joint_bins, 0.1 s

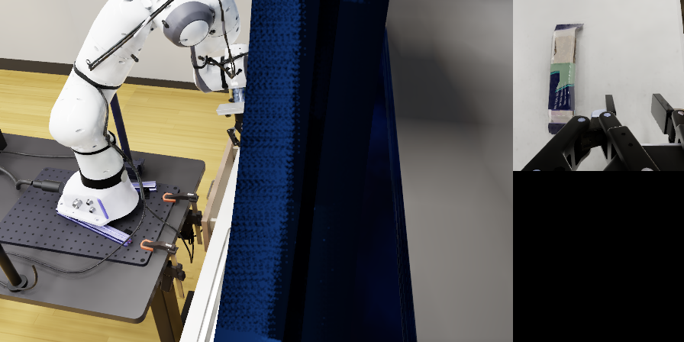R joints 12 35 39 -128 -61 122 9, 350 295 249, 21 -46 -86, -97 0 -24, 41. Camera 572 -828 1223, -13 73 -68, 98 18 0

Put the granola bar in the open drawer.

122 130 128 132 132 129 115 154
